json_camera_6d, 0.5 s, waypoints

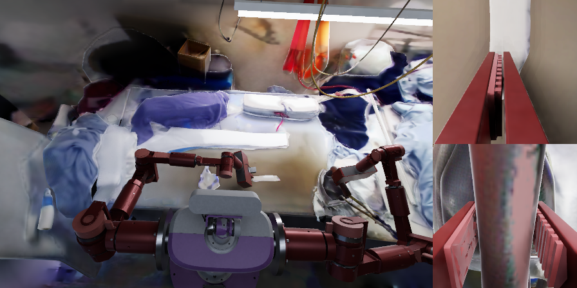R 612 189 1161, -2 50 87, 98 -14 11, 32. L 181 171 1239, 46 41 79, 8 87 -49, 0. Camera 1179, 3 -49 -87
{"right": {"position": [0.612, 0.189, 1.161], "rotation": [-0.175, -0.857, 0.485, 0.984, -0.140, 0.106], "gripper": 0.032}, "left": {"position": [0.181, 0.171, 1.239], "rotation": [0.886, -0.291, -0.360, 0.083, 0.865, -0.495], "gripper": 0.000}}

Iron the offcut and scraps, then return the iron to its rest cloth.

{"right": {"position": [0.610, 0.173, 1.131], "rotation": [-0.175, -0.885, 0.430, 0.985, -0.155, 0.082], "gripper": 0.000}, "left": {"position": [0.181, 0.171, 1.239], "rotation": [0.890, -0.293, -0.351, 0.088, 0.862, -0.499], "gripper": 0.000}}
